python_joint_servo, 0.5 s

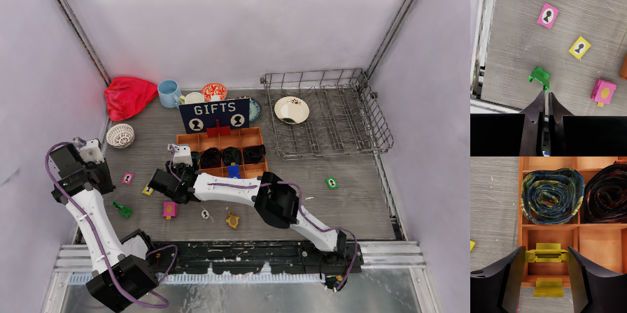R joints 72 135 115 -40 49 54, 263 183 100, 81 9 -58, 10 -100 -2, 46. L joints 34 53 55 -59 10 16, 184 405 195, 55 16 -82, 27 -96 -1, 0. Camera -167 -5 978, 50 1 -87, -1 -100 -2
right.servo_j([1.261, 2.362, 2.007, -0.696, 0.854, 0.938])
right.gripper.move(0.046)
left.servo_j([0.587, 0.920, 0.965, -1.024, 0.183, 0.285])
left.gripper.move(0.000)

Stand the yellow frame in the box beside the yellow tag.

right.servo_j([1.260, 2.379, 1.972, -0.663, 0.845, 0.942])
right.gripper.move(0.000)
